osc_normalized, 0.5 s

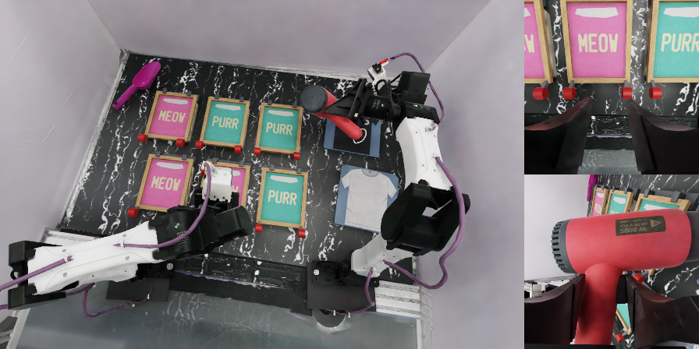R 433 -228 215, 42 83 -36, 20 -48 -86, 54. L 148 61 177, 61 -5 -79, -8 -100 0, 47. Camera 38 -43 856, 30 0 -95, 4 -100 1

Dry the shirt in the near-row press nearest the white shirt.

[0.011, -0.092, 0.001, 0.000, 0.000, -0.057, 0.20, 0.000, 0.000, 0.000, 0.000, 0.000, 0.000, -0.10]
